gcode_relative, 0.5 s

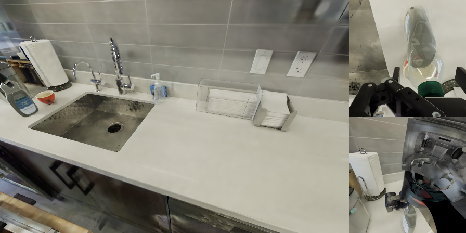R 457 431 182, 34 -2 -94, 11 99 1, 80. Camera 71 -579 482, 75 24 -61, 30 -95 -2

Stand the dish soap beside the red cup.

G91 G1 X-27.6 Y2.9 Z75.7 A-0.1 B0.2 C0.2 S88.6
